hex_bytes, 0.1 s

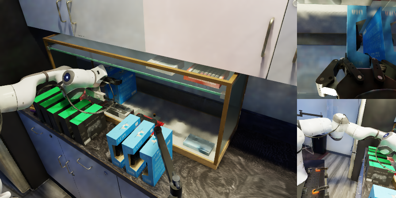R -222 601 1111, 50 48 72, -82 0 57, 57. Camera 793, -3 56 83, 100 6 0

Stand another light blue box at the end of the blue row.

7CC7EC78A81579B807CE6
